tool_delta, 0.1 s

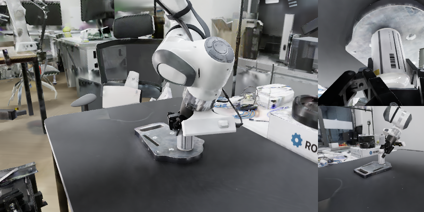R 81 360 807, -13 81 57, -98 0 -21, 50. Camera 438, 0 33 95, 100 0 0

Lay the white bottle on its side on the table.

R496502491500502500460
